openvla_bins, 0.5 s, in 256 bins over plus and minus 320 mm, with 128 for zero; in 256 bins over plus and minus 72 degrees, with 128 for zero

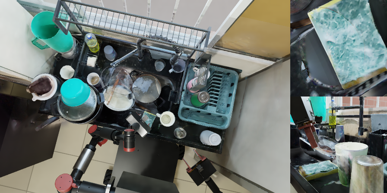R 253 337 1222, -60 -80 -8, 79 -61 8, 70. L -10 144 1305, 22 -8 97, 68 73 -9, 69. Camera 1422, 0 -12 -99

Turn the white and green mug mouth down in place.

128 128 128 128 128 128 255 125 125 119 129 129 128 255
